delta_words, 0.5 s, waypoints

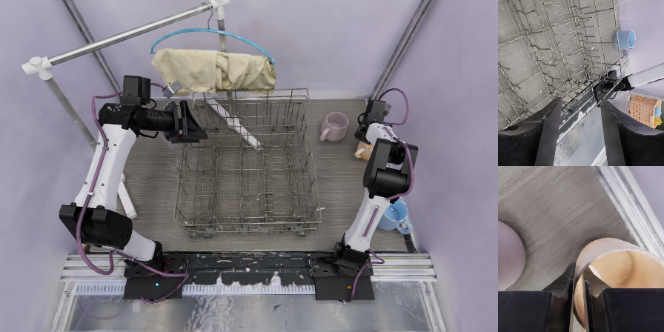R 459 906 651, 38 75 54, 83 -1 -56, 9. L -151 644 472, 76 56 33, 64 -73 -24, 45. Camera 970, -1 87 50, 100 1 0

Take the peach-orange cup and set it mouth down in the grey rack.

R up 10 away 4 tipaway 1 ccw 1 close 9 L right 33 up 22 away 10 tipnear 20 ccw 8 tipright 15 close 1
